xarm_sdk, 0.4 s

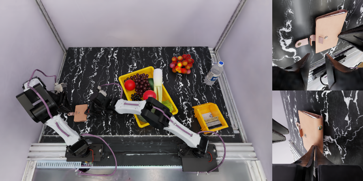R 224 326 27, 25 76 -60, 3 -62 -78, 0. L 224 426 56, 5 -51 -86, 8 -86 51, 29. Camera -172 14 963, 50 1 -86, 0 -100 -1
right.set_servo_cartesian([224.2, 325.6, 27.2, -127.4, -10.1, -10.4])
right.set_gripper_position(0)
left.set_servo_cartesian([224.0, 425.7, 56.4, 149.2, 0.0, 5.4])
left.set_gripper_position(282)

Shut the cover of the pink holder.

right.set_servo_cartesian([223.8, 293.1, 18.3, -131.1, -9.4, -9.8])
left.set_servo_cartesian([224.8, 416.1, 50.8, 146.1, 0.1, 5.0])
left.set_gripper_position(285)
